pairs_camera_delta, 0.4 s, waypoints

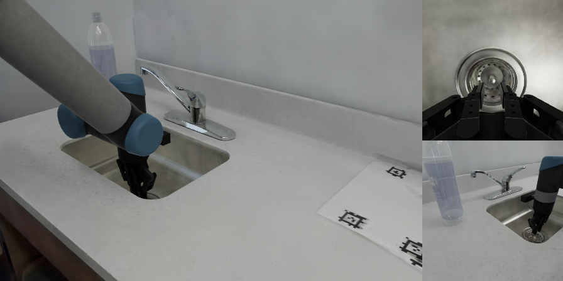R -184 134 905, 0 90 43, 73 29 -61, 24. Camera 404, 0 -90 -44

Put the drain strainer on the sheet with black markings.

position x=+1 y=+38 z=+19 rotation rx=-0.1 ry=-0.1 rz=+0.0 grip=+1
